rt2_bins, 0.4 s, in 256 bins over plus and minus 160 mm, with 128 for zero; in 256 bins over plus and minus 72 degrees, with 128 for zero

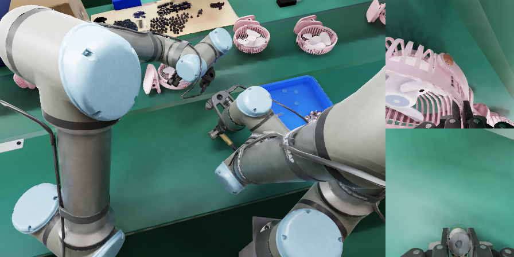R 363 -100 35, 28 29 -91, 71 -71 0, 24. L 549 104 79, 12 63 -77, -97 22 3, 7. Camera -90 -110 776, 52 12 -85, 12 -99 -6

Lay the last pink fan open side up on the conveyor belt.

0 127 127 128 128 128 127 111 128 128 128 128 128 128 156
